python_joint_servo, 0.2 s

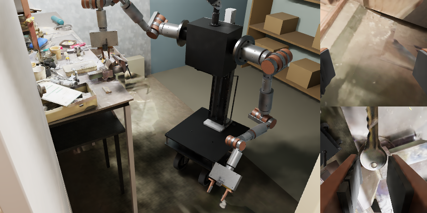R joints -125 -69 133 -58 144 98 -19, 666 -317 153, 3 4 -100, 80 -60 0, 22. L joints -80 -90 92 -100 14 45 -21, 657 459 -386, 73 1 -68, 1 -100 0, 72. Torso joints 438. Base. Head -40 35. Camera 1555 875 788, -62 -55 -56, -66 75 0
right.servo_j([-2.186, -1.207, 2.318, -1.019, 2.520, 1.711, -0.336])
right.gripper.move(0.022)
left.servo_j([-1.404, -1.578, 1.597, -1.746, 0.242, 0.780, -0.360])
left.gripper.move(0.072)
torso.move(0.438)
base.move(0.000, 0.000, 0.000)
head.move(-0.700, 0.619)

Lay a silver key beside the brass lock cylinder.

right.servo_j([-2.253, -1.290, 2.343, -0.957, 2.535, 1.689, -0.348])
right.gripper.move(0.015)
head.move(-0.699, 0.617)
